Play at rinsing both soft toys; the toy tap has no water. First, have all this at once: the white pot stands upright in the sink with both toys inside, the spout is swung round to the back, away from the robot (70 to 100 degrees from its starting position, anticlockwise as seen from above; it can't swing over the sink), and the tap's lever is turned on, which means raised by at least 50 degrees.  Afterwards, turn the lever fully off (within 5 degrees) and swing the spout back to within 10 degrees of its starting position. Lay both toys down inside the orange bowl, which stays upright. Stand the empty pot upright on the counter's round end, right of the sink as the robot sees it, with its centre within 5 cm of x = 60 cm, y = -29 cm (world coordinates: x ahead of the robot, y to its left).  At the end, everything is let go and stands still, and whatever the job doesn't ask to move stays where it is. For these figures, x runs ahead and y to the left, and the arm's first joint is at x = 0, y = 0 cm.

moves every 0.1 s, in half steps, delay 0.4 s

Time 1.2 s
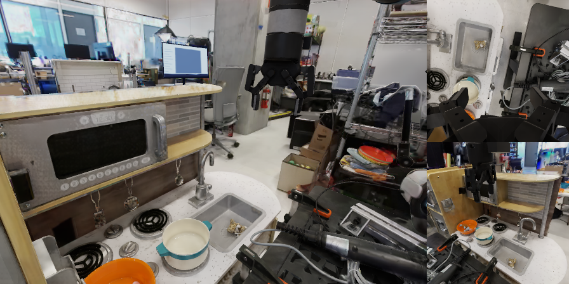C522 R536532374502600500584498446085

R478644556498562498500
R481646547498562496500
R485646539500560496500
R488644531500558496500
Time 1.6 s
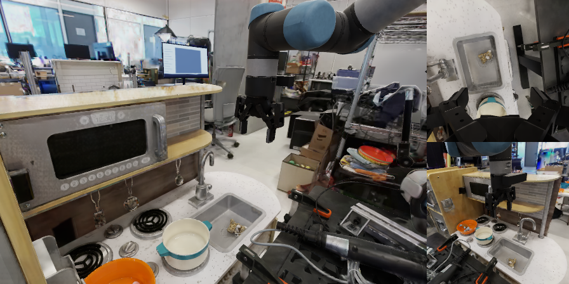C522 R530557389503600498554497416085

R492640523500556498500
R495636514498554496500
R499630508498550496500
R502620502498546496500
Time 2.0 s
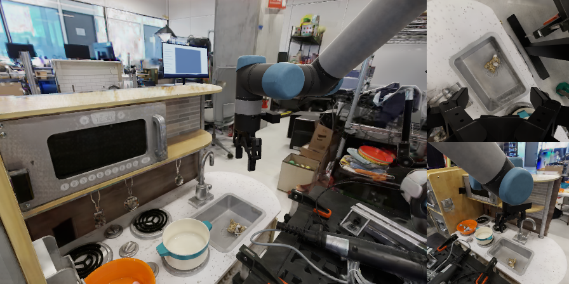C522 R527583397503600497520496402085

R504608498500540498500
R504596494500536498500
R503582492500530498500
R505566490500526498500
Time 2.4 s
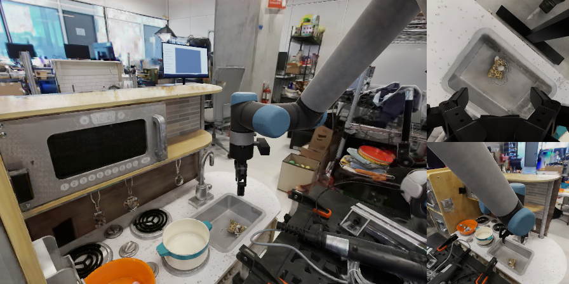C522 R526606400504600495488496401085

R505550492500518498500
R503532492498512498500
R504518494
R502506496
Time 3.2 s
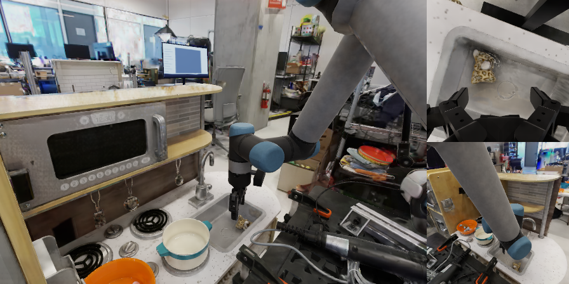C522 R527624399504600494463496407085

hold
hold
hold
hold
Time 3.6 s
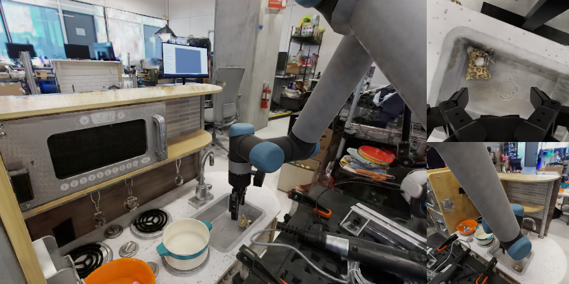C522 R527625398504600494463496407085

R508504503509508489461
R517510509517516479461
R521514515522522470462
R521514515522522470476
R519512515524522470491
R519512515524522470500
R517514515520520475500
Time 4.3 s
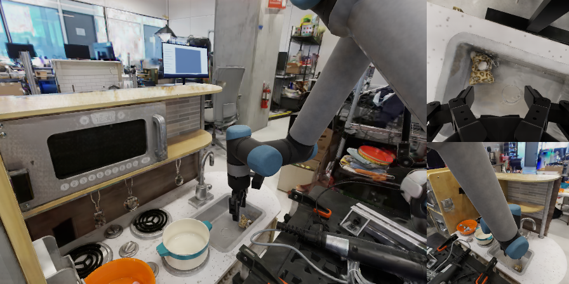C522 R529626399515599501456507410055

R515516513517516479500
R513516509511512485500
R508516505507506491500
R504516504
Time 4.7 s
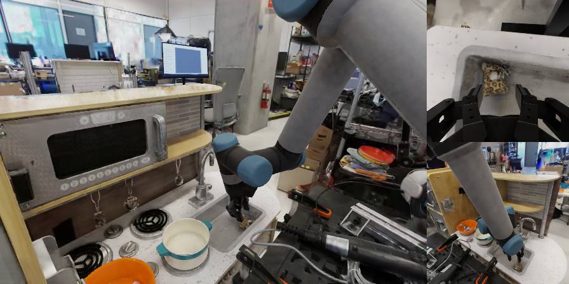C522 R533629402533594511448528420046

R502516502
R504514502
R504512502
R504512504
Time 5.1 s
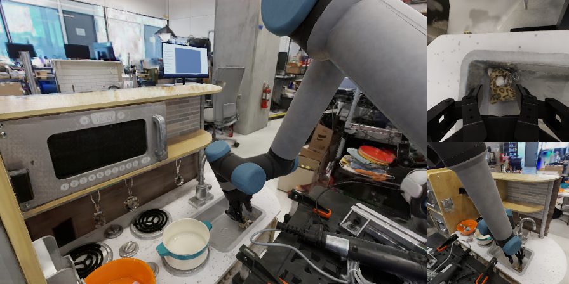C522 R535632403540591514446536424046

R504512504
R502508504
R502506504
R502506504
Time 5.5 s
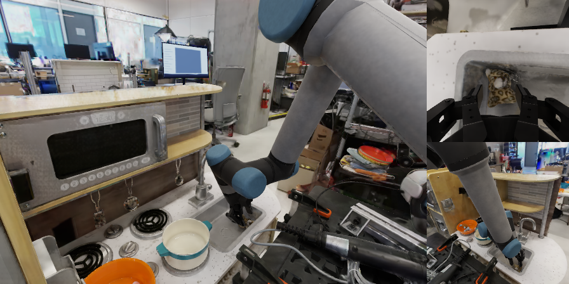C522 R536634403540591514446536424046

R502506504
R502506504
R500504504
R500504504
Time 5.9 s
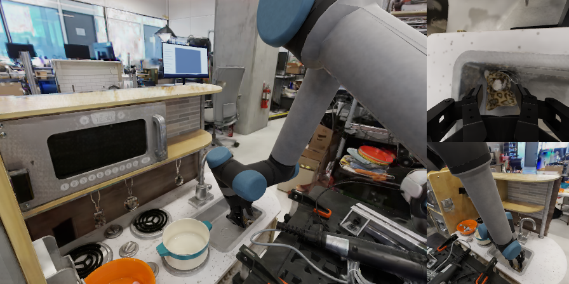C522 R536636403540591514446536424046

R500504506
R502504506
R502504506
R500504504
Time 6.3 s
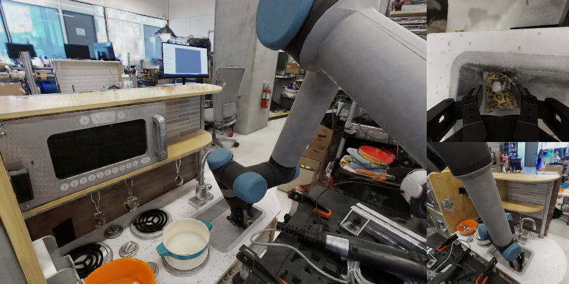C522 R537637403540591514446536424046

R500504502
R500504504
R502504504
R502506504
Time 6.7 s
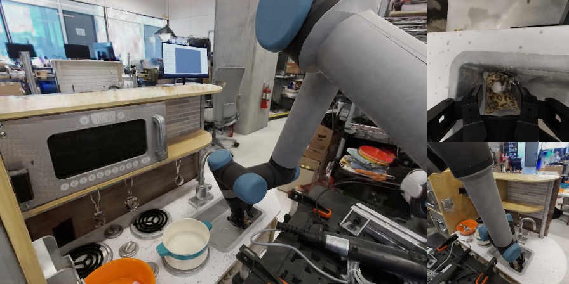C522 R537638403540591514446536424046

R502504502
hold
hold
hold
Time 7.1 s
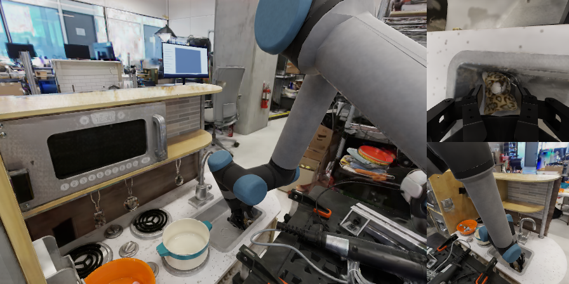C522 R537639403540591514446536424046

hold
R500500502500500500460
R500500502500500500460
R500500502500500500460
R500500502500500500469
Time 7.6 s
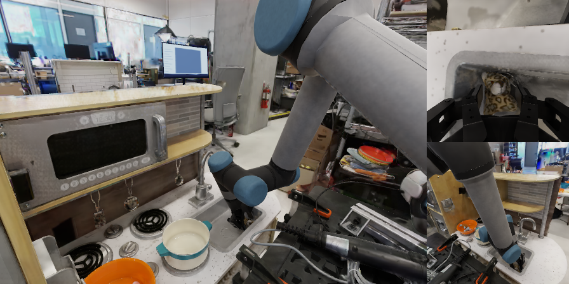C522 R537639403540591514446536424046

R498500500500500500484
R498500500500500500490
R500500500500500500490
R500500500500500500490
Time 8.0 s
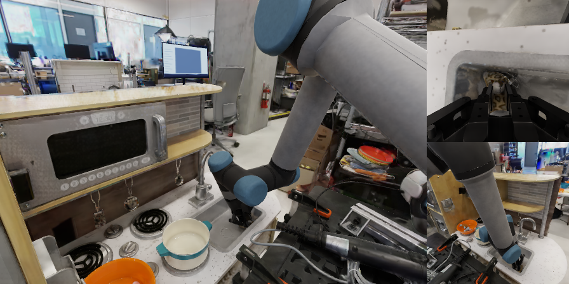C522 R537639403540590514446536424013

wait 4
R496490496
R490478495
R486468495
R486468497
R488466499
R488464499
R488460499
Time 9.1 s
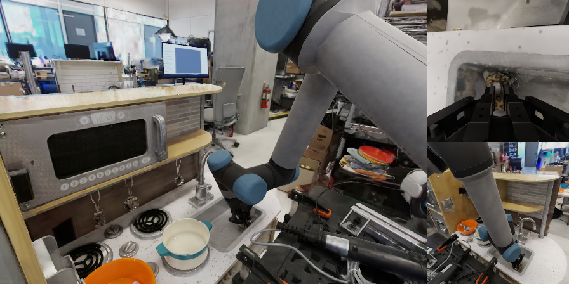C522 R536637403540590514446536424010

R488460499
R488460499
R488462499
R488462497
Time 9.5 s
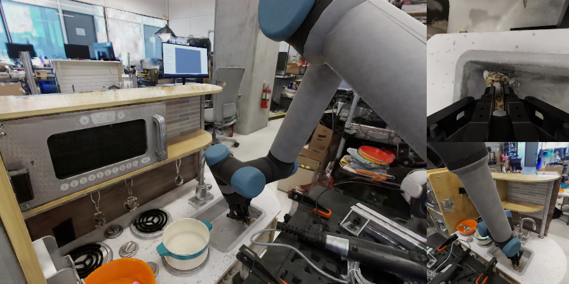C522 R535632402540590514446536424010

R490460499
R494458500
R496458500
R496460500
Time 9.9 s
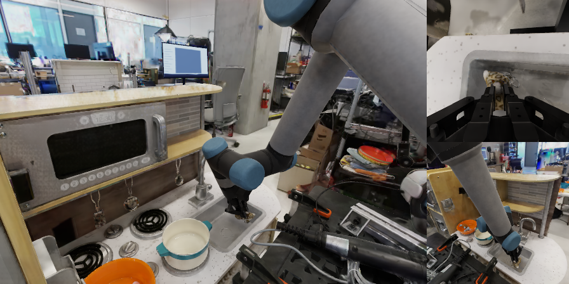C522 R533627402540590514446536424010

R496460500
R496460500
R496458500
R496464500
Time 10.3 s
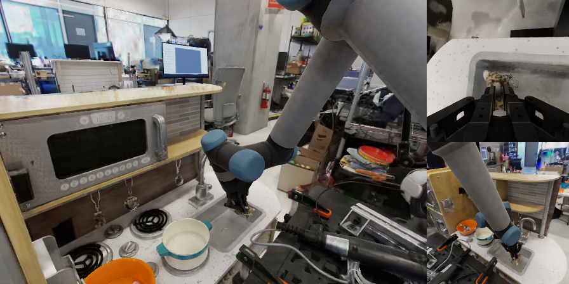C522 R532620401540590514446536424010

R496464500
R496464500
R496460500
R496460500
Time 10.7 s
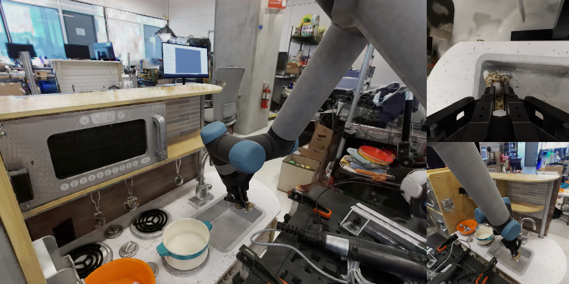C522 R532614401540590514446536424010

R496460500
R496458500
R496458500
R496458498
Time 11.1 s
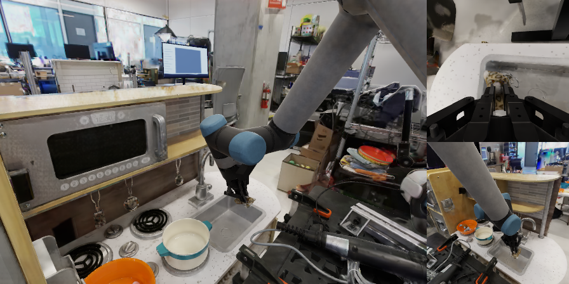C522 R531610401540590514446536424010

R496460498
R496460498
R496462500
R496474500
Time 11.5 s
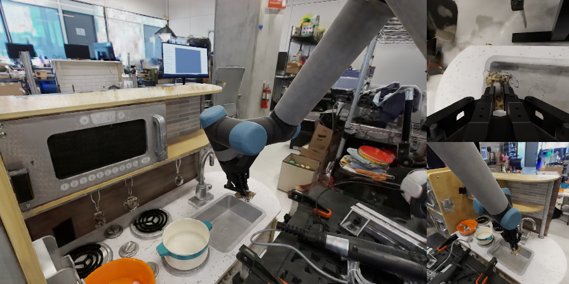C522 R531604401540590514446536424010

R496484502
R496492502
R498492502
R498492502
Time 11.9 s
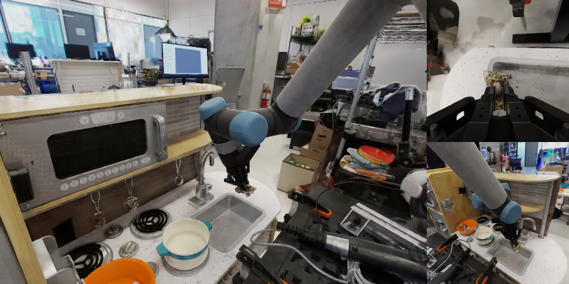C522 R531598401541590514446536424010

R498492502
R498494502
hold
hold
hold
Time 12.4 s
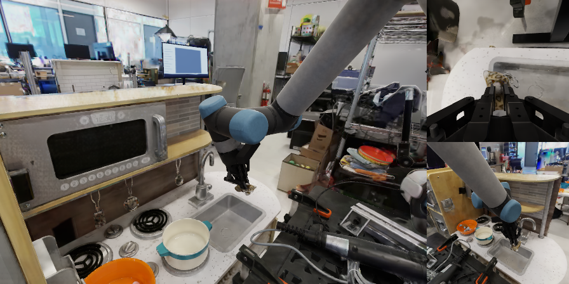C522 R530597401540590514446536424010

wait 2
R477502486496492504490
R416508444485472517490
R342514385474446532490
R290512330467426542490
R284504301465420545490
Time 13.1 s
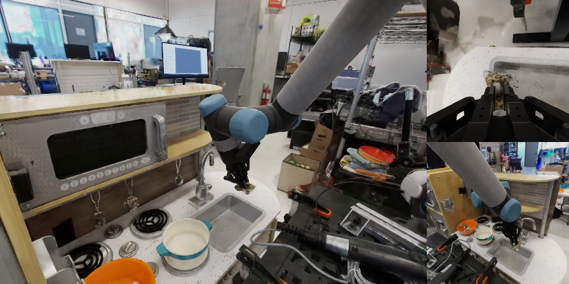C522 R530597400540591514446536424010

R316494308469426540490
R380492360480448527490
R447496432491474513490
R489500481498492502490
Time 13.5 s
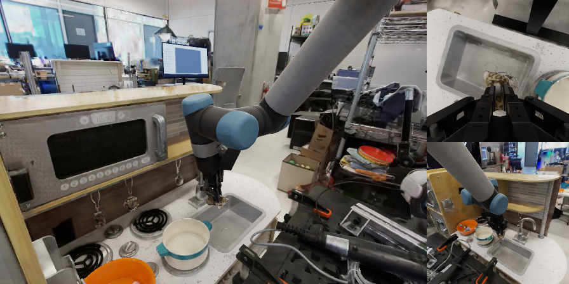C522 R502598379517598509470514406010

hold
hold
hold
R502514500
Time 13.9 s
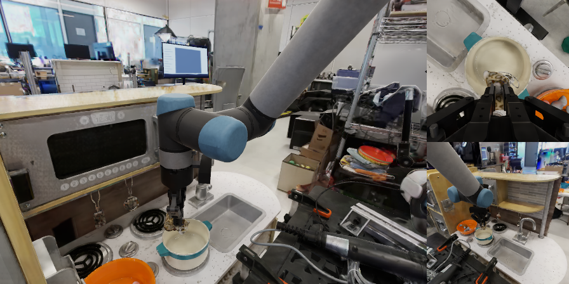C522 R482597357500600500497500400010

R502524502500496500490
R502534504500494500490
R504526502
R504528500
R504528500
R504532500
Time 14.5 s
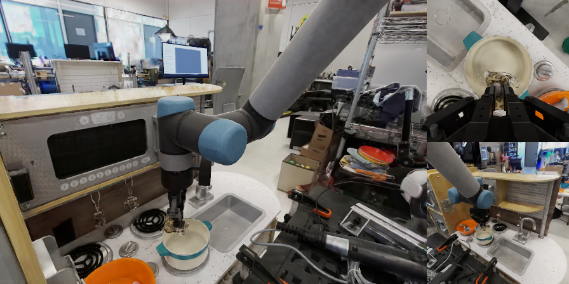C522 R482600358500600500500500400010

R502528500
R502526500
R502526500
R504524500
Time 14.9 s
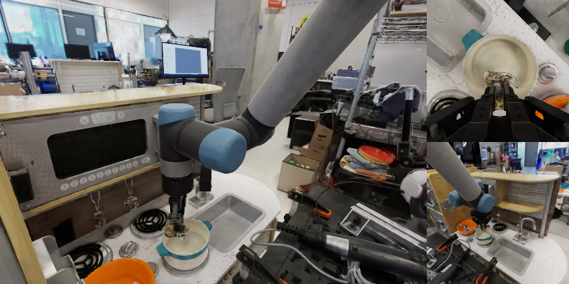C522 R482604358500600500500500400010

R502522500
R502520500
R502516500
R502514500
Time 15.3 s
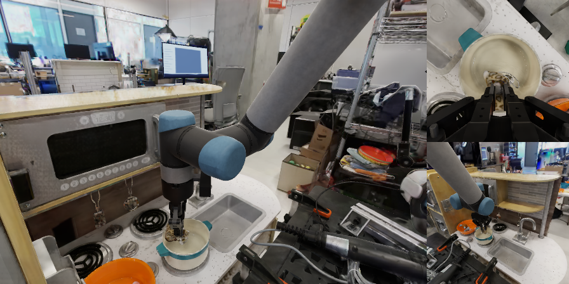C522 R482607358500600500500500400010

R502514500
R502516500
R502516500
R502514500
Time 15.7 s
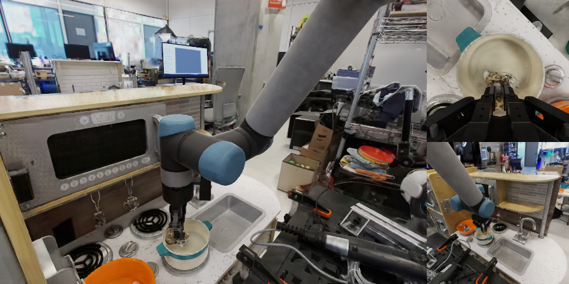C522 R482609358500600500500500400010

R502514500
R502512500
R502512500
R502512500
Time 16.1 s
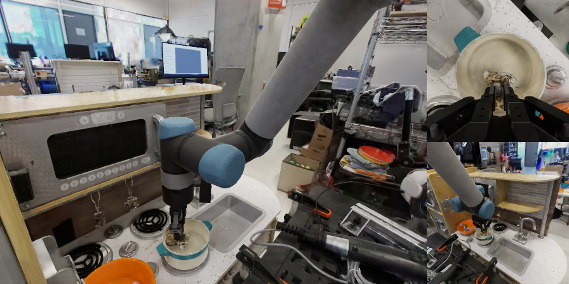C522 R482610358500600500500500400010

R502512500
R502512500
R502512500
R502514500
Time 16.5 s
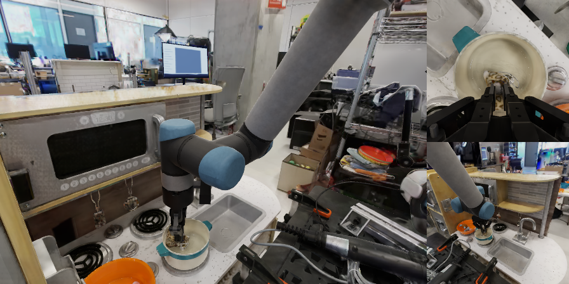C522 R482611358500600500500500400010

R502514500
R500512500
R500510500
R500510500
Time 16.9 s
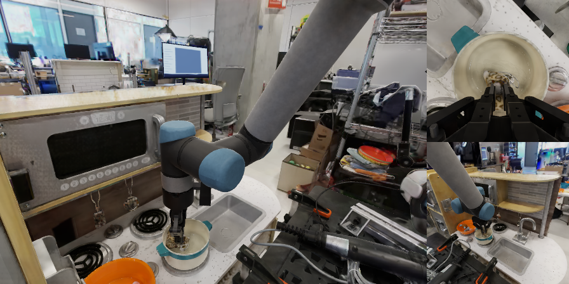C522 R482612358500600500500500400010

R502508500
R502508500
R502506500
R502506500
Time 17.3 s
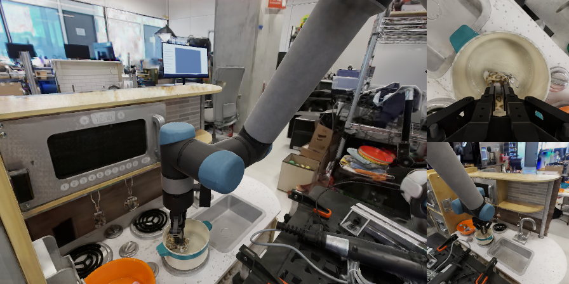C522 R482613358500600500501500400010

R502504500
hold
hold
hold
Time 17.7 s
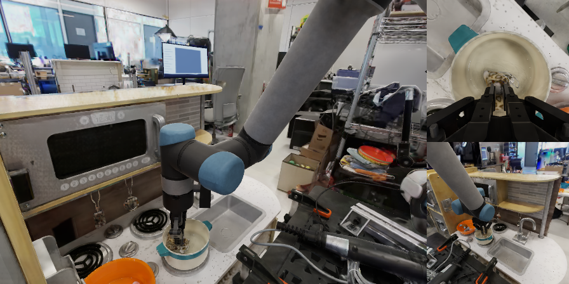C522 R482614358500600500501500400010

R500500500500500500535
R500500500500500500535
R500500500500500500535
R500500500500500500525
R500500500500500500514
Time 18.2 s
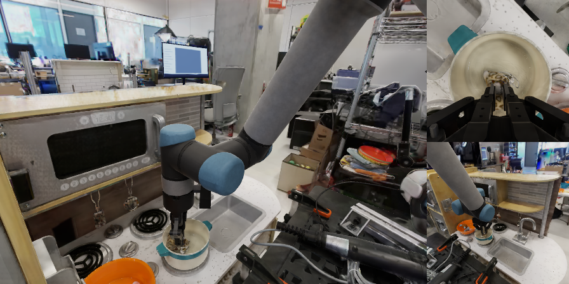C522 R482614358500600500500500400010

hold
hold
hold
hold
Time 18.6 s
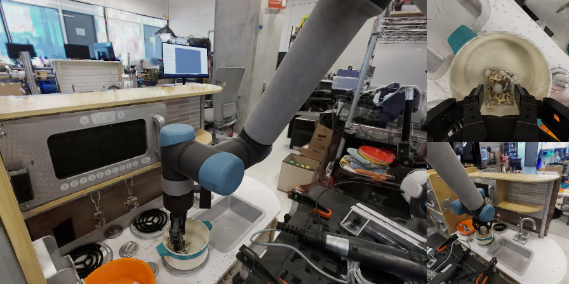C522 R482614358500600500500500400045

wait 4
R500488500
R500476500
R500466500
R500466500
R500466500
R500464500
R500462500
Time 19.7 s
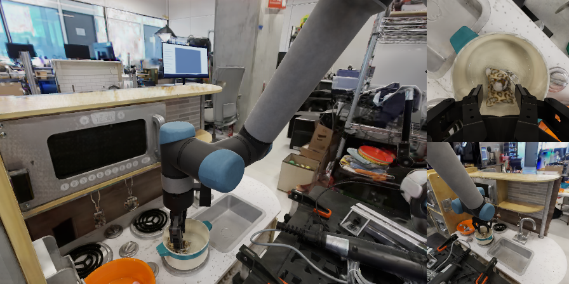C522 R482611358500600500500500400045

R500464500
R500476500
R500486500
R500494500
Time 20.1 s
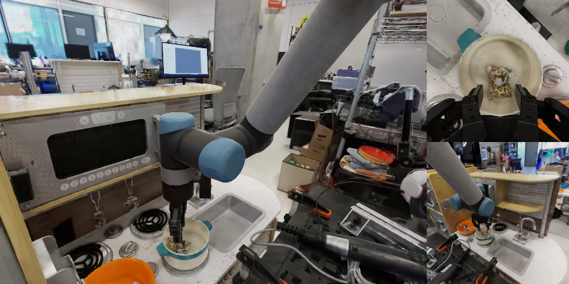C522 R482606358500600500500500400045

R500494500
R500496500
hold
hold
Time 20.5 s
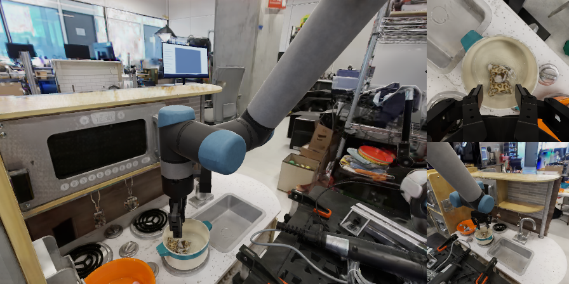C522 R482603358500600500500500400045

hold
hold
R508494467
R524484408
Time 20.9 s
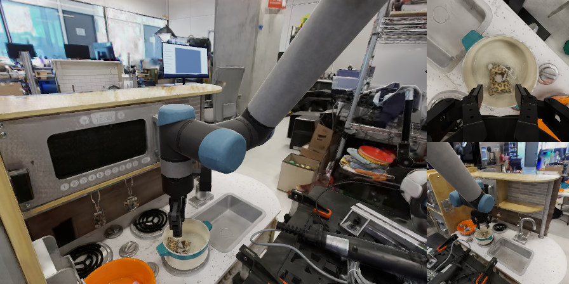C522 R482603358500600500500500400045

R532478383
R521484422
R504494476
hold
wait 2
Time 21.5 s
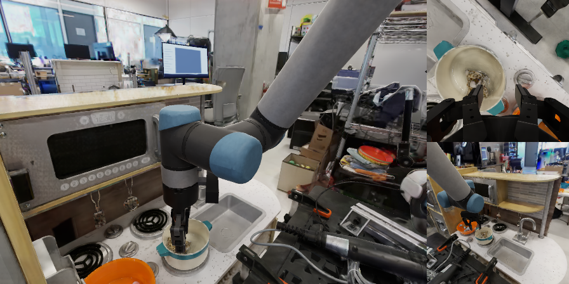C522 R487600342500600500500500400045

hold
R498510500500500500485
R498520500500502500485
R498526500500504500485
R498524500
R498522500
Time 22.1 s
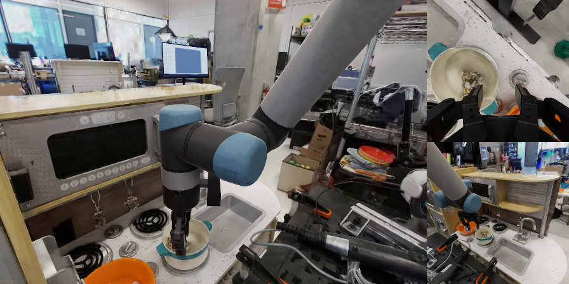C522 R486600342500600500500500400045

R498520500500502500500
R500516500
R500514500
R500514500
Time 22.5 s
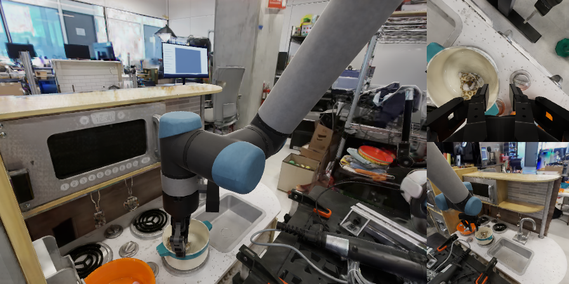C522 R486604342500600500499500400029

R500516500
R502516500
R502514500
R502512498
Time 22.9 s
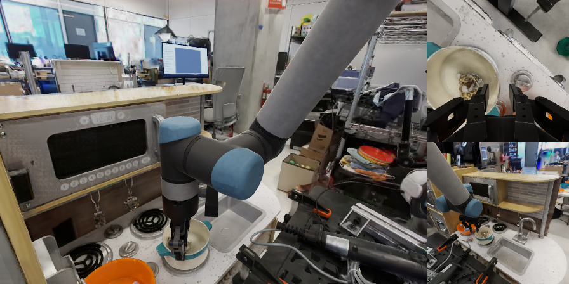C522 R486606343500600500498500400029

R502512498
R502510500
R502510500
R502510500
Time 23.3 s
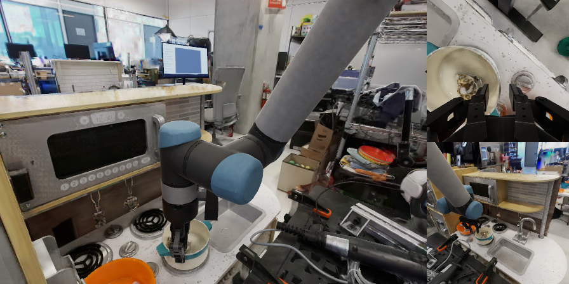C522 R485608343500600500498500400029

R502510500
R500510500
R500508500
R502510500
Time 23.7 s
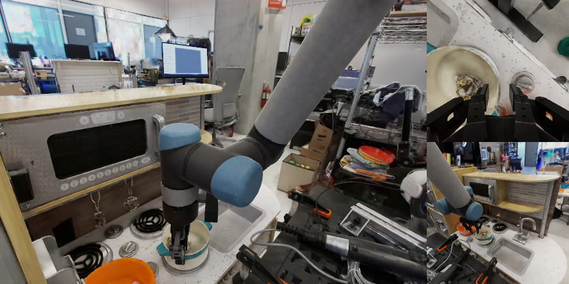C522 R486609343500600500498500400029

R502508500
R502510500
R502510500
R502510500
